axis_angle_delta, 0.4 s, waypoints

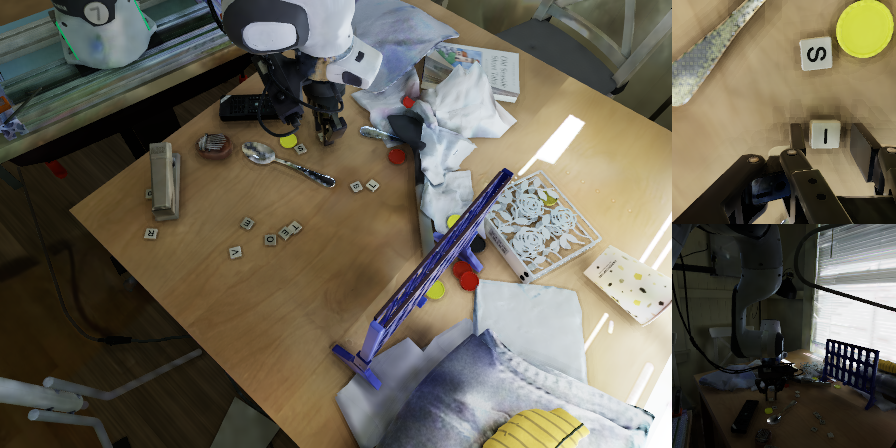R 400 237 18, 0 0 -100, -98 20 0, 37. Camera 844 -68 676, -37 28 -89, 58 81 2

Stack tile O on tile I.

position: 2.2 -3.6 3.9; rotation: 0.06 0.06 -1.00 4.2; gripper: 3.6
